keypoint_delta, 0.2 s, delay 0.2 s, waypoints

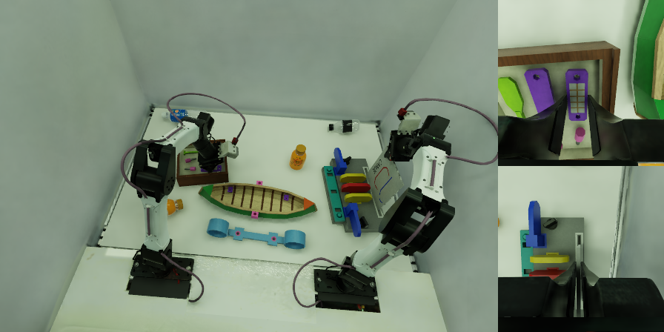R 514 734 562, -1 72 70, 100 0 2, 5. L -132 885 598, 37 93 1, 5 -1 -100, 28. Camera 944, 2 83 56, 100 -2 0

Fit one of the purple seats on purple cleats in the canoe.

R500516499504499501494499501 L500500499499501529501501474
